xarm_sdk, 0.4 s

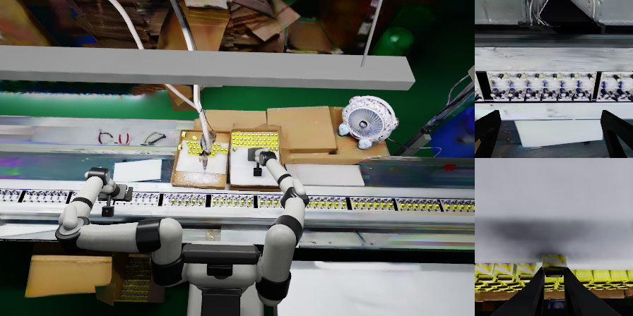R 620 -138 23, 59 2 -81, -3 100 1, 17. L 308 479 119, 0 1 -100, -1 100 1, 89. Camera -111 -29 1288, 48 -1 -88, 2 -100 2
right.set_servo_cartesian([619.6, -138.0, 23.3, 179.5, 35.9, -178.6])
right.set_gripper_position(162)
left.set_servo_cartesian([307.6, 478.6, 119.2, 179.4, 0.2, -179.6])
left.set_gripper_position(842)

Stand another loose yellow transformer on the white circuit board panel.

right.set_servo_cartesian([619.3, -140.3, 23.1, 179.5, 35.9, -178.6])
right.set_gripper_position(83)
left.set_servo_cartesian([307.4, 478.6, 119.2, 179.5, 0.2, -179.7])
